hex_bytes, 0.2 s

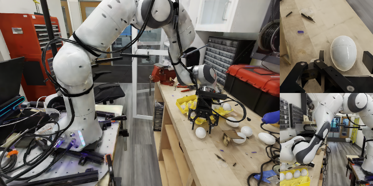R 302 444 506, -28 65 -70, -93 0 36, 70. Camera 467, 1 44 90, 100 -2 0

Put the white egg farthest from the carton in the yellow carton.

800803800800800800329
